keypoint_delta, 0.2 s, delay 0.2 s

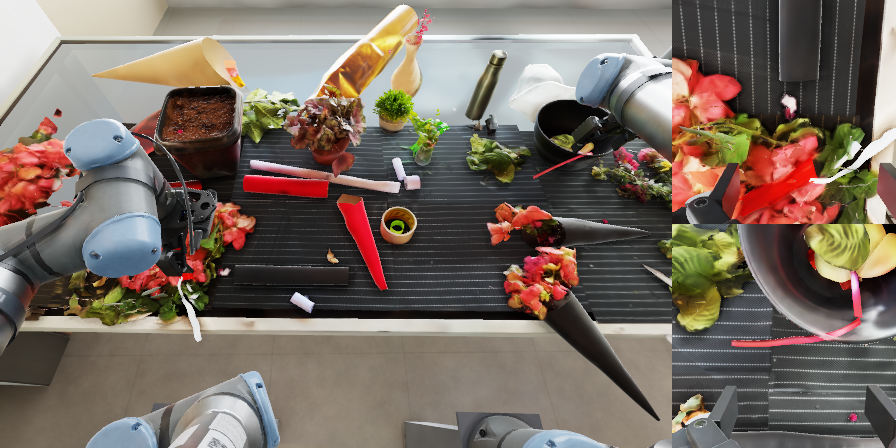R 601 572 536, 5 99 13, 100 -6 4, 85. L -299 601 288, 0 100 0, -1 0 -100, 88. Camera 744, -1 86 50, 100 1 0

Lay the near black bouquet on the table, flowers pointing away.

R448502339503501464486503510 L500500500500500505500500496
